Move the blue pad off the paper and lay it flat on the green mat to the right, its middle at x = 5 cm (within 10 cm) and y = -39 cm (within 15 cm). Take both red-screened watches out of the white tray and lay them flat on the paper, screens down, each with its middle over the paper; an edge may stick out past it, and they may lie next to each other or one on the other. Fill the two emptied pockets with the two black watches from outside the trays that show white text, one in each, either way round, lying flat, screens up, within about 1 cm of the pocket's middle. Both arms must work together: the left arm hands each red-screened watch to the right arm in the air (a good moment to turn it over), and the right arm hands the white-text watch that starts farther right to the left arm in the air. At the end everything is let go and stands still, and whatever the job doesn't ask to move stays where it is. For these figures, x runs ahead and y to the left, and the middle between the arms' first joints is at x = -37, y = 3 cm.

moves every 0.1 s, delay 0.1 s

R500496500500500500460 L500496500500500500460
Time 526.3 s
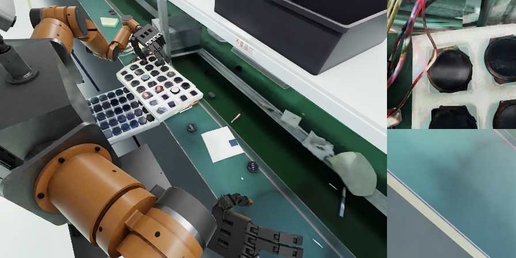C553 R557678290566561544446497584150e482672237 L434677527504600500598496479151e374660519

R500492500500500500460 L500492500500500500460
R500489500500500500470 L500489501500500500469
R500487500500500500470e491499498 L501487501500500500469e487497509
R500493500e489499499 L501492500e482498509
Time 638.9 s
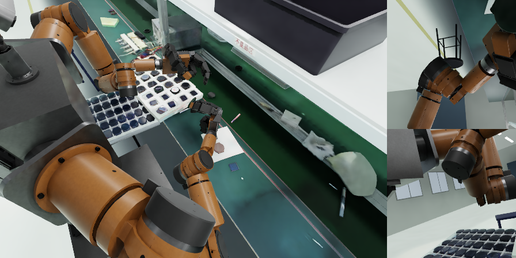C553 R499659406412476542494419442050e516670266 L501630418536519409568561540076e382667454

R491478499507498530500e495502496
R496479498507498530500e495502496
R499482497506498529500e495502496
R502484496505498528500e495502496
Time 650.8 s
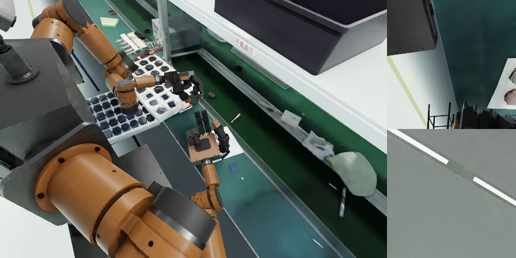C553 R515652379501403523571484432070e513668239 L498663419535568436547547575044e393663463

L480526523519496513500e494502491
L478524524518496514500e494502491
L475522525519496515500e493502491
L472520525519497515500e493502491
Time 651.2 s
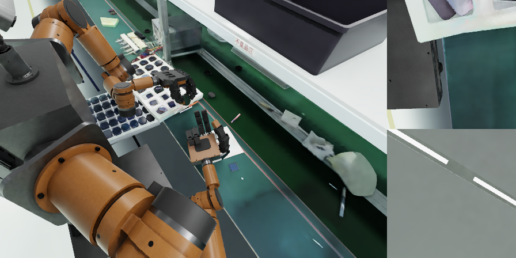C553 R515652379501403523571484432070e513668239 L488674430520591463533530590044e390664459

L469518525518497516500e493502492
L467516525517497517500e493502491
L466512524517497517500e493502491
L464509523516497518500e493501491
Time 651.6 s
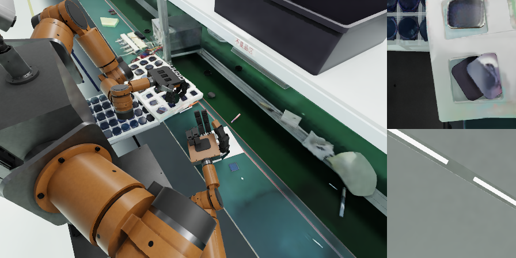C553 R515652379501403523571484432070e513668239 L474682442495600492524509597044e387665455

L464507522515498518500e493501492
L464504521515498517500e493501493
L464501519514498517500e494501492
L466499516512498517500e494500492
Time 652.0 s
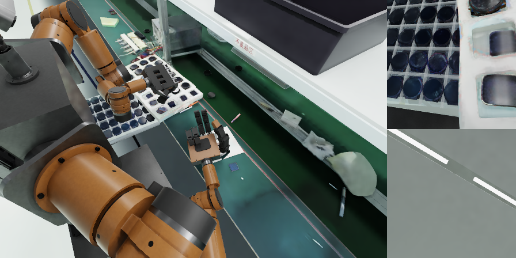C553 R515652379501403523571484432070e513668239 L457684452466593516520491597044e385665451

L468497514511498517500e495500492
L469495512510499516500e495500493
L472494510509499514500e493501493
L475493509508499513500e490501490
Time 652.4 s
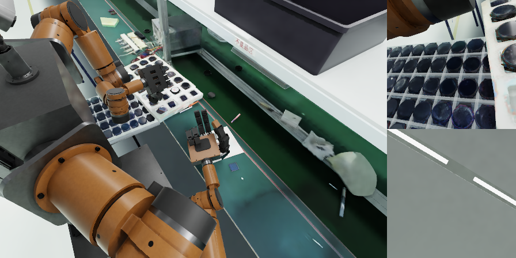C553 R515652379501403523571484432070e513668239 L442682458442576529522480595044e384664449

L479492508507500512500e487502487
L482493506506500511500e483503485
L484494504505499509500e481503483
L488495503503500506500e477504481
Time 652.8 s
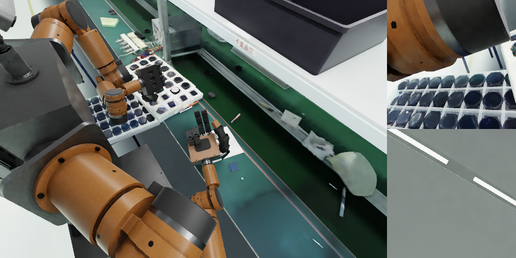C553 R515652379501403523571484432070e513668239 L432679461429560536526474593044e386664450

L493496503502500504500e474506480
L496498502502500503500e475505480
L499500500e474505479
Le474506479
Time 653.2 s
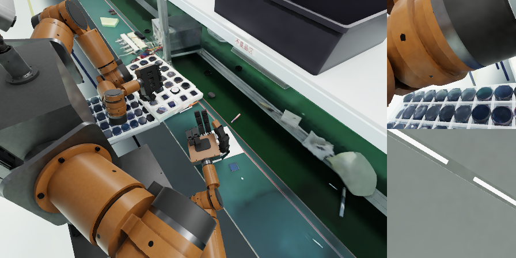C553 R515652379501403523571484432070e513668239 L429678462426555538527473592044e387663450

Le473506479
Le473506479
Le473506479
L500506500
L500512500
L499508501
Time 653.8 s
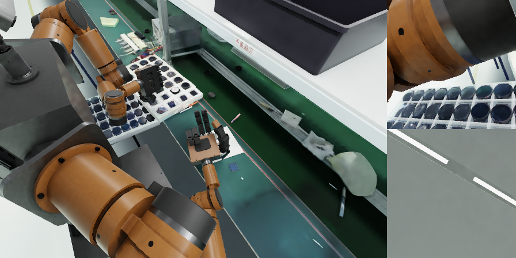C553 R515652379501403523571484432070e513668239 L429680462426555538527473592044e386664451

L499508501
L500512500
L500507500
L500507500
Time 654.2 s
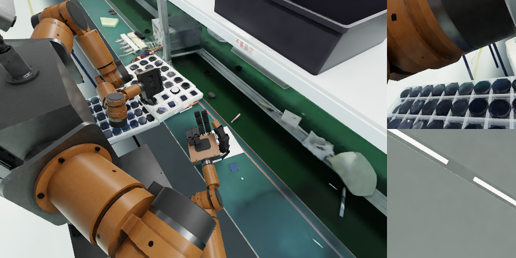C553 R515652379501403523571484432070e513668239 L429684462426555538527473592044e385665451

L500512500
L499510500
L499507500
L500505500
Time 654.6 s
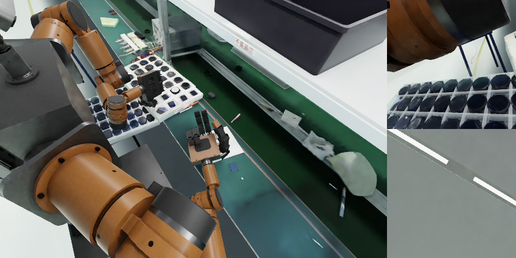C553 R515652379501403523571484432070e513668239 L429688462426555538527473592044e383665451

L500504500
L500502500
hold
L500500500500500500513
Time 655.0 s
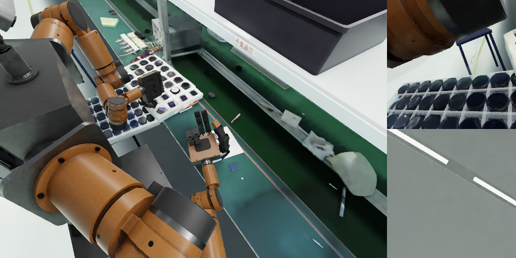C553 R515652379501403523571484432070e513668239 L429689462426555538527473592044e383666451

L499500500500500500513
L499500499500500500515
L499500498500500500511
hold
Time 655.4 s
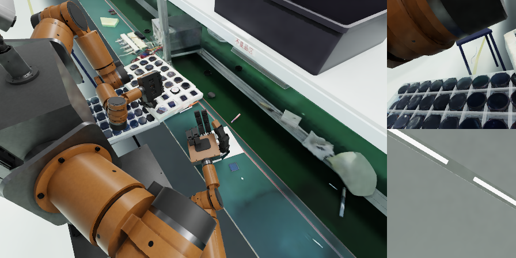C553 R515652379501403523571484432070e513668239 L429689462426555538527473592067e383666451

L500499500
L500496500
L500493500
L500489500
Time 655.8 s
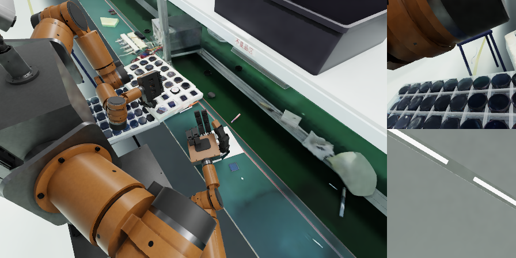C553 R515652379501403523571484432070e513668239 L429688462426555538528473592068e383665451

L500487500
L500491499
L500490499
L500487500
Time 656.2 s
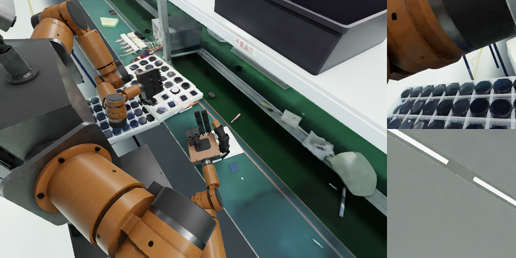C553 R515652379501403523571484432070e513668239 L429683462425555538528473592068e385664451

L501491500
L501491500
L500487500
L500490499
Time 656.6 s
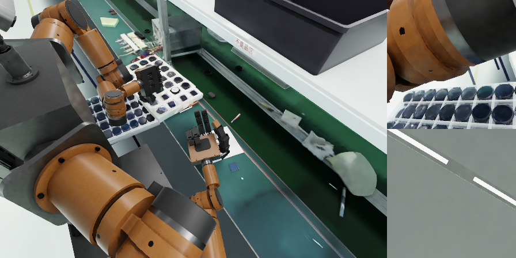C553 R515652379501403523571484432070e513668239 L429678462425554538527473592068e387663451

L500496499
hold
hold
hold
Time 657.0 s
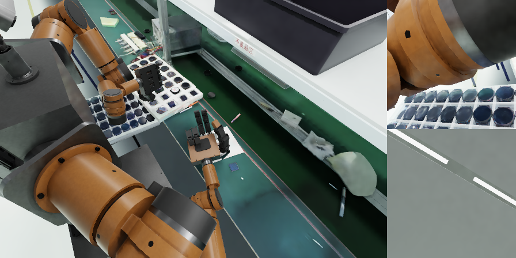C553 R515652379501403523571484432070e513668239 L429677462426555538527473592068e389662451

L509501501499501497500e501500502
L531504503498503488500e504500508
L554505503497507480500e507500515
L567502502496510477500e508500519
L567499500496511477500e508499520
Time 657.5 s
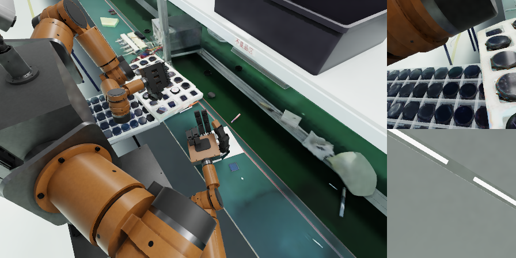C553 R515652379501403523571484432070e513668239 L447678462444572541528471591068e391662455

L555497498496510482500e507499517
L533497499497506490500e505499510
L511499500499502496500e502499504
hold
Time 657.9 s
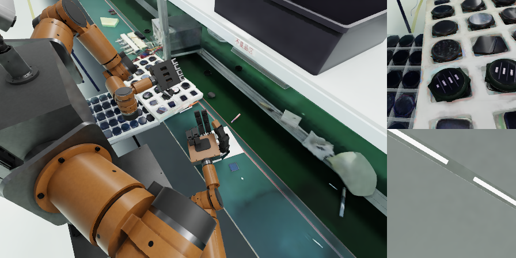C553 R515652379501403523571484432070e513668239 L467678462467585542532469589068e393662461

hold
hold
hold
hold
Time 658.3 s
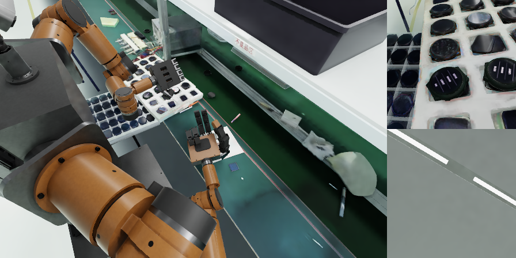C553 R515652379501403523571484432070e513668239 L467678462468585542532468589068e393662462

hold
hold
hold
hold
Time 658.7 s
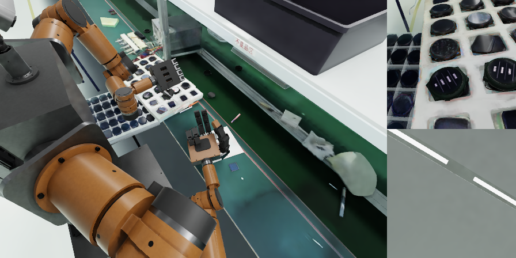C553 R515652379501403523571484432070e513668239 L467678462468585542532468589068e393662462

hold
hold
hold
hold
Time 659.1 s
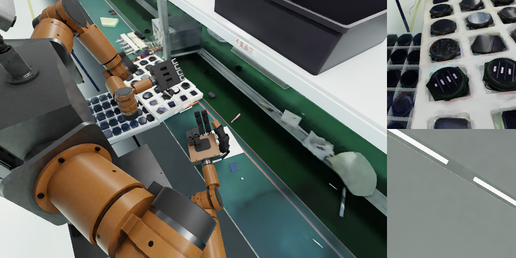C553 R515652379501403523571484432070e513668239 L467678462468585542532468589068e393662462

done
